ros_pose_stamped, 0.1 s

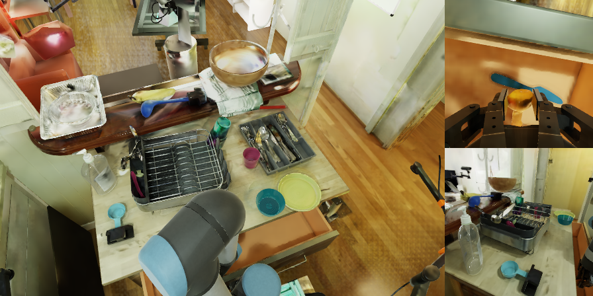R 171 236 -97, 9 2 -100, -17 99 0, 29. Camera -104 169 1069, 55 -22 -80, -36 -93 0
pose: {position: {x: 0.1714, y: 0.2361, z: -0.0974}, orientation: {x: -0.086, y: 0.995, z: 0.006, w: 0.043}}
gripper: {position: 0.0295}

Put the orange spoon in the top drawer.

pose: {position: {x: 0.1737, y: 0.2355, z: -0.1288}, orientation: {x: -0.086, y: 0.994, z: 0.009, w: 0.066}}
gripper: {position: 0.0002}
